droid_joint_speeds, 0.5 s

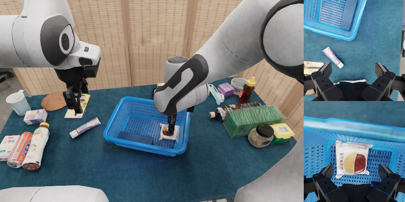R joints 6 9 17 -143 -4 151 79, 422 -63 82, -4 0 -100, -99 14 4, 85. L joints -1 -42 1 -152 1 113 44, 339 253 322, 4 1 -100, -100 -1 -4, 85. Camera -106 46 737, 72 -3 -69, -4 -100 0

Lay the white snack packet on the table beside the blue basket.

[0.00, 0.09, -0.03, 0.02, -0.04, 0.06, 0.07, 0.00, 0.00, 0.00, 0.00, 0.00, 0.00, 0.00, 0.00, 0.00]
